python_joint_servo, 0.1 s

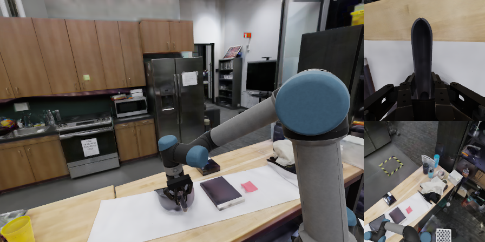R joints -106 -77 112 -120 -96 -142, 34 506 115, 7 -10 -99, -58 80 -12, 23. Camera -549 255 677, 89 34 -30, 34 -94 -6
arm.servo_j([-1.857, -1.352, 1.960, -2.103, -1.668, -2.482])
arm.gripper.move(0.023)

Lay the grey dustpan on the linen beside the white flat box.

arm.servo_j([-1.857, -1.345, 1.963, -2.106, -1.667, -2.481])
arm.gripper.move(0.005)
